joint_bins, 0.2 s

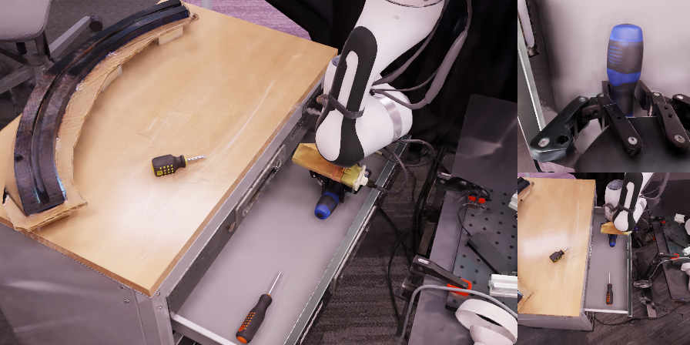R joints -4 37 0 -141 27 178 65, 426 -61 -190, 0 1 -100, 100 -9 0, 36. Camera 199 846 827, 28 -63 -72, -91 -41 0

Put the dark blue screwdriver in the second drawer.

127 127 128 128 128 127 128 165
